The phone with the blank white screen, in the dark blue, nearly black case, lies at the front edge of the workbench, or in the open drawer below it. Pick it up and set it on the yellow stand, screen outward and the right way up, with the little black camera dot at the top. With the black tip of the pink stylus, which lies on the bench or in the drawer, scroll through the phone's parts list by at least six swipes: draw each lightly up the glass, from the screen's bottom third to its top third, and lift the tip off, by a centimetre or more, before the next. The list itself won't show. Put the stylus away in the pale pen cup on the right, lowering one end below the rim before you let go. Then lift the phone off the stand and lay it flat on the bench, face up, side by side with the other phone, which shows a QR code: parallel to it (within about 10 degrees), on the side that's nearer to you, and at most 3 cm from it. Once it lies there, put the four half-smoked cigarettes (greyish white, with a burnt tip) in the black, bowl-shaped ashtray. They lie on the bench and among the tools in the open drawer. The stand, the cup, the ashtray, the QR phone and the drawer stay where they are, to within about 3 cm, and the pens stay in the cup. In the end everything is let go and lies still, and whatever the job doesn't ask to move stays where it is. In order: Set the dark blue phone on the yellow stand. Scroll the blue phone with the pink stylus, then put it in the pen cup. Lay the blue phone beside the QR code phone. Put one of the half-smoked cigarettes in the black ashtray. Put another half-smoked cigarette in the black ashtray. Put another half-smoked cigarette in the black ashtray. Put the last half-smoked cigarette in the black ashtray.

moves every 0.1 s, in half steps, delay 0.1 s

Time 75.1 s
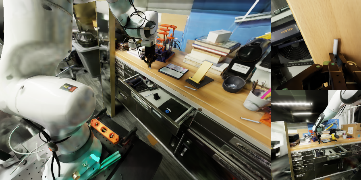C541 R526605441502600502595497531006e465489348

R603386409505450484494
R623400382505440480494
R629412371508432477494
R628420370508430474494
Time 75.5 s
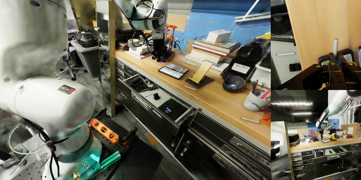C541 R542591432510599506585488551006e467483341

R622424372509428473494
R618426374505426471494
R615426377505426468494
R615426379501428466494
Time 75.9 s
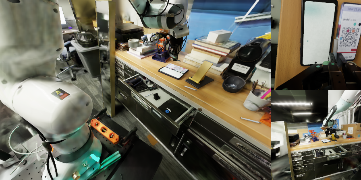C541 R566581415520597515559475577006e470478330

R615426384501428466494
R615426388499430465494
R616428391499430462494
R622440397495432460494
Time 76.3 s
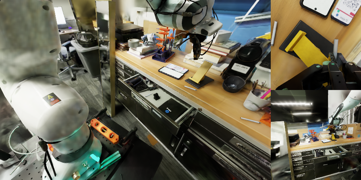C541 R587571397531592524523468592005e473475321

R627454403491434456494
R638486416485440454494
R651516430479446453494
R656562453471458454494
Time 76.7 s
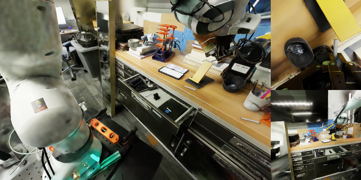C541 R610565378543585531482474595005e480477318

R659596472469466454494
R638616492471476462494
R621624503476482470494
R585606509486488480494
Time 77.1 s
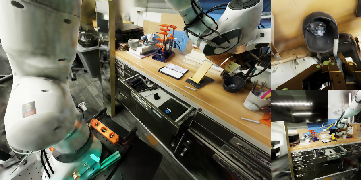C541 R626579372554580525467492594005e491486322

R555586513492492486494
R534558513498494492494
R524536511501496494494
R517510510503496495494
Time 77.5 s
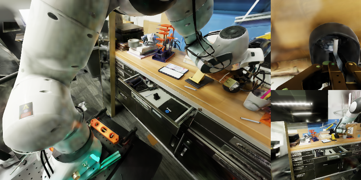C541 R633596373557579523464499593005e501497326

R514494508
R512486507
R509482508
R507484508
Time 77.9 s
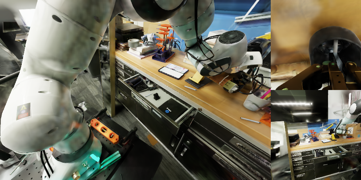C541 R635598373558578523463499593005e503499326

R506488506
R501494503
R500496500
hold
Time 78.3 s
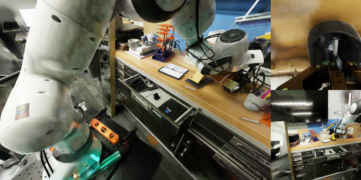C541 R635596374559577525463499593005e503499325

hold
hold
R497500501500500500514
R498500499500500500511
R498500499500500500510
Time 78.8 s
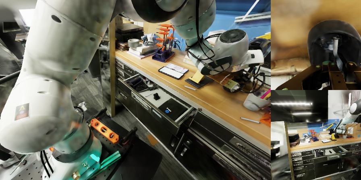C541 R635596374559577525463499593014e503499325

hold
hold
hold
hold
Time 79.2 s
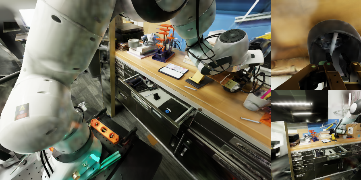C541 R635596374559577525463499593016e503499325

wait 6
R483478493
R470454488
R441432475499502502500
R414414465500502504500
R369426439502508513519
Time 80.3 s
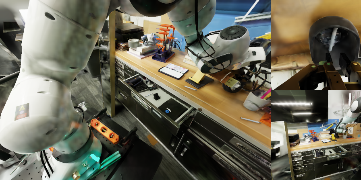C541 R633591372560576525463499593016e500495324

R335444414504512521519
R347468373509534540516
R372484341511552557507
R429490326511572566500
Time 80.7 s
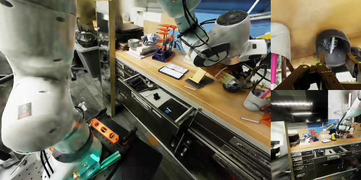C541 R617584360554581522470494595035e488482318

R476492325507584568500
R512498331494592563500
R536502341483594557500
R546534388480574539500
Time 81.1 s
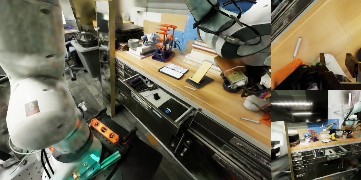C541 R610582333529595509511487599035e483477313

R552566430479552525500
R544566468483530513500
R532550484486518508500
R525520489491514504500
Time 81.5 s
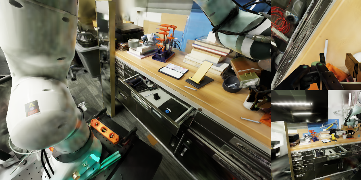C541 R614589323517599498534496594035e490483316

R519498490494512503500
R515488490495510501500
R511488488495510501500
R509492489495508501500
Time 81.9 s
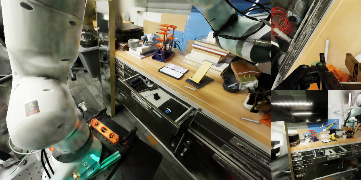C541 R616591322516599497536497593035e493485318

R506500494495506501500
R504504498
R502506501
hold
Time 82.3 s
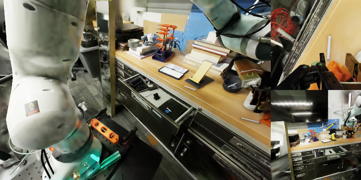C541 R617590321515599494539499592035e493486318

hold
R497496501
R497496501
R497496501
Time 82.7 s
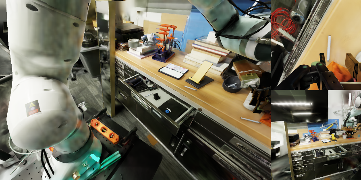C541 R617591321515599493539500592035e494487319

R496498500
R496498500
R496498500
R497498501
R497498501
R497498501
R497498501
R497498501
R496498500
R496498500
R496500500
R496502500
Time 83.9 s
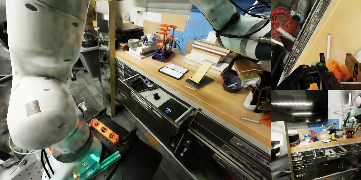C541 R617590321515599493539500592035e494487319

R496502500
hold
hold
hold
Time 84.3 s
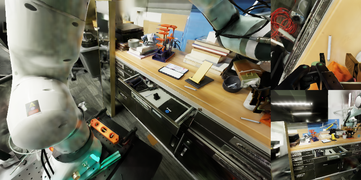C541 R617590321515599493540500592035e493486319

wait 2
R508528498504498498500
R515554495506498497500
R524578491509498496500
R533594487512496495500
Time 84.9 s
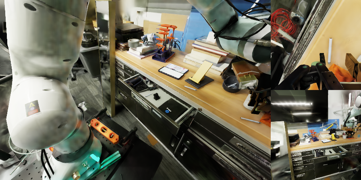C541 R616594321515599495539499592035e495487319

R536584489507498495500
R535570490506498494500
R532550497503498495500
R530534504505498496500
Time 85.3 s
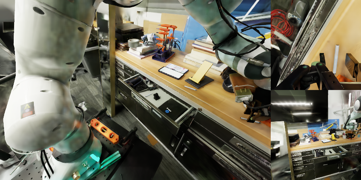C541 R617605319515599497539497592035e498490319

R529526503505500496500
R530522501505500496500
R532522497503500495500
R532522497
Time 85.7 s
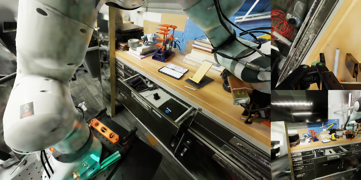C541 R617606320515599498539496592035e499492319

R532524500
R532524500
R532522500
R531520499
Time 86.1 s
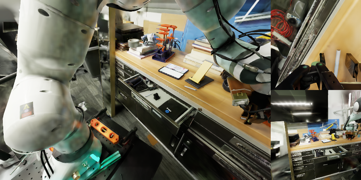C541 R618608320515599497539496592035e500492319

R532518497
R531518499
R529518498505498496464
R529518498503498495464
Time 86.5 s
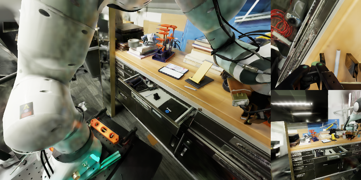C541 R618608320516599497539496592032e500493319

R529518498502498497468
R524520498502500497477
R520520502501500498485
R513520501501500498494
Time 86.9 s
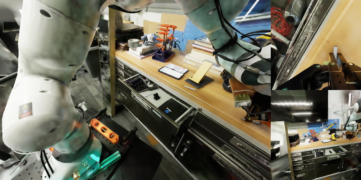C541 R620608319517599499538495592005e501493319

R509520501500500500494
R507520500500500500494
R504520498
R504520498
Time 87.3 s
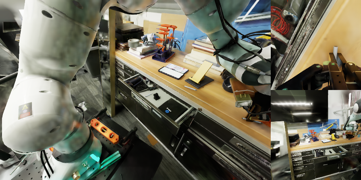C541 R621608320518598499538494592005e501494319

R502520497
R502520497
R501494498
R499466497
R481428505502494497494
R459392511502488492494
R413364531504474481494
R369352547505462471494
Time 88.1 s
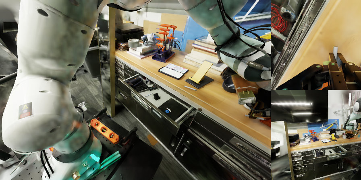C541 R622599322522597501533492594005e495488317

R363346578505450459494
R369344600504444454494
R420356620501442450494
R466370631499442446494
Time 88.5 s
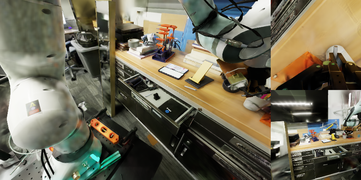C541 R612579334541591508510487599005e481476312

R526420632496446447494
R568468631491450447494
R597538616489460455494
R622590600488470461494
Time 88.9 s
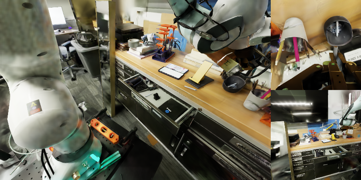C541 R614565356560576523478489597005e477474312

R628622578490478469494
R626630566494484474494
R596616541498490480494
R566594526499494486494
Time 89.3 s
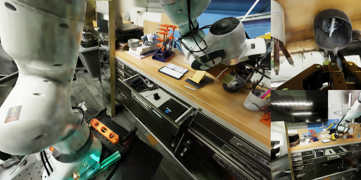C541 R628582368568569527465497594005e495487317

R540564518499496490494
R523540516500496493494
R514512515500496493494
R511496513499494495494
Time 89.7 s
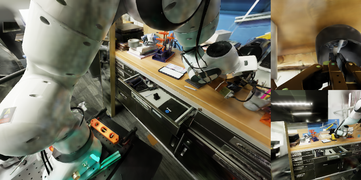C541 R633597369570566527465498594005e506499317

R507488511499494495494
R507486508499496495494
R505486507498496496494
R502488508498496496494
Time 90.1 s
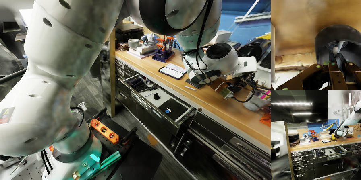C541 R634596370570566528464498593005e507500317

R500492507
R500494504
R499496502
hold
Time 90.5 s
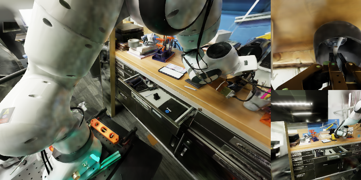C541 R634595371570565529463499593005e507500317

hold
hold
R497500501500500500514
R497500501500500500511
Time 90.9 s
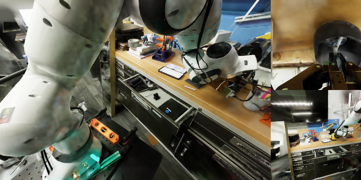C541 R634595371570565529463499593006e507500317

R497500501500500500511
hold
hold
hold
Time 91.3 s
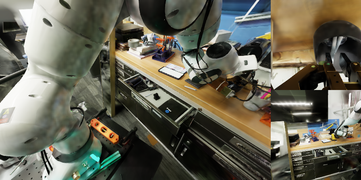C541 R634595371571565529463499593017e507500317

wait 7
R483482493
R469462487
R441442482504502509500
R418428478511504518500
R385438483523512543512
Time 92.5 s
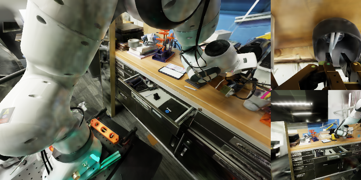C541 R630590370571564529463499593017e503494315

R360456487533520567512
R351470495534532582509
R348474503529544586500
R360480512519554580500
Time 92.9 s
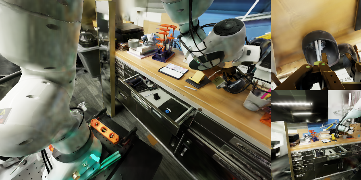C541 R616586370553578533475478594029e492484312

R395484511510546559500
R402490510502554557500
R397496507494564559500
R384494505486574564500
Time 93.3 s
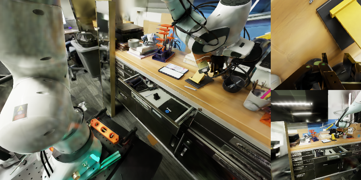C541 R597584373529592526511470595029e480476315

R380492512481580561500
R378492515476582558500
R415520511479564541500
R451548504485544526500
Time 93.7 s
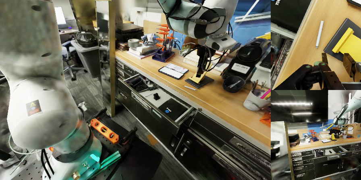C541 R578585376508599510550487586029e476475316

R485546498490526513500
R501536491492516509500
R506518494494512506500
R507502500496508502500
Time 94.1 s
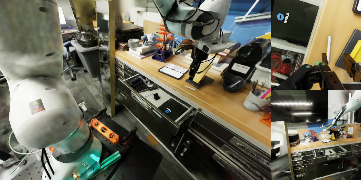C541 R576591376504600507557493582029e477476318

R508494502496508502500
R507492504496506502500
R505496503498504503500
R503500502
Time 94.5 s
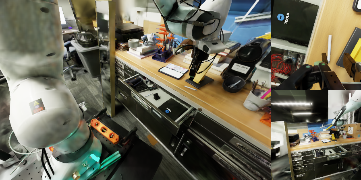C541 R576590376503600506559494580029e478476319

R503502499
hold
hold
hold
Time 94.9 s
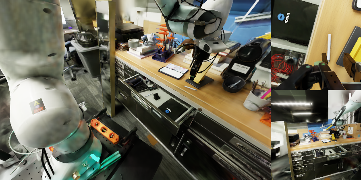C541 R577590376502600505560495580029e478477320

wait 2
R500526500
R502554501
R504578500
R508594502
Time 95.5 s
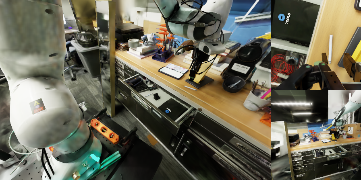C541 R576593375501600504560496580029e480478321

R507584504
R505566503
R502542504505498496500
R502524504505498496500
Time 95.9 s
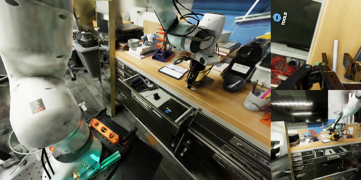C541 R577605375501600503560497580029e484482324

R501516505506498497500
R500514504506498497500
R500514504506498497500
R500514504506496497500
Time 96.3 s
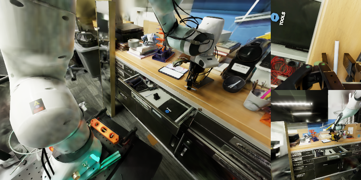C541 R578608375501600503561497579029e485483325

R498516503506496497500
R498516503506496497500
R498516503505496499500
R496518502504496498500
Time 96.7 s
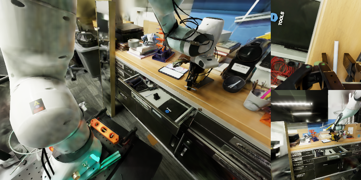C541 R578608376502600503561497579029e485483325

R496518502504496498500
R496518502504496498500
R496518502504496498471
R496518502504496498471
R495518501504496498474
R495518501504496498483
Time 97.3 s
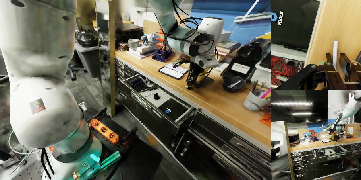C541 R578608376502600503561496579007e485483325

R495518501505496499493
R495518501504496500494
R493518500503496499494
R493518500503496499494
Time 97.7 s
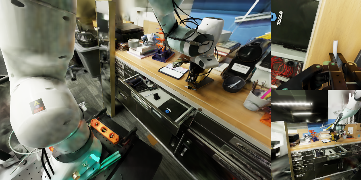C541 R578608376502600504561496579005e485483325

R493518500
R493518500
R491518499
R491518499
R492494498
R492468498
R501432498504492498494
R511396497506488494494
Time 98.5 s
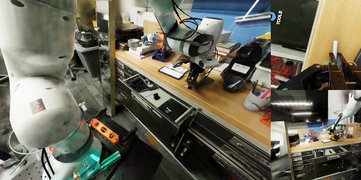C541 R579608376503600504560495580005e485483325

R547360495506470481494
R579342488507454472494
R611364479505436459494
R637394475501426450494
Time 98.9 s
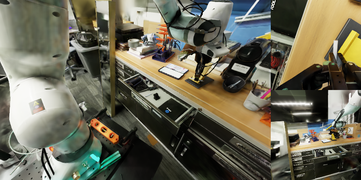C541 R586592378512599510547486587005e482480321

R650446476496422442494
R655486483491422439494
R660508490486422436494
R664516495482424434494
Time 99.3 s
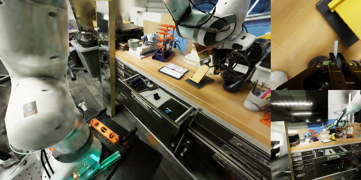C541 R610583374537591519500480598005e486481319

R657516500478434439494
R647512501476444442494
R605526505482464460494
R566540510489478475494
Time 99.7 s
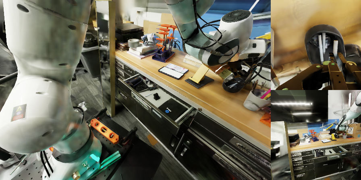C541 R627587372554581522471493595005e496489319

R538538510495486485494
R525530512499490490494
R521508507500494493494
R519490504500494493494
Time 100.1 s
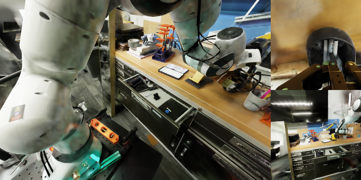C541 R631596373557579523465498594005e502496321

R517480503499496495494
R515476502499496495494
R515478502499496495494
R513480501499496495494
